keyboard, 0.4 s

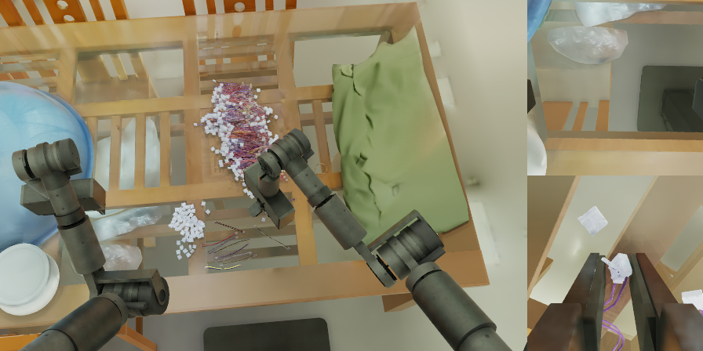R 5 1194 381, 0 100 -1, -57 1 82, 11. L -439 1091 345, 0 100 2, 99 0 10, 80. Camera 1207, -1 93 37, 100 1 0

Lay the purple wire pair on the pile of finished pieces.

R> a7 r61 w25 i1 q13 j6 x5 L> d84 f1 w3 e3 x12
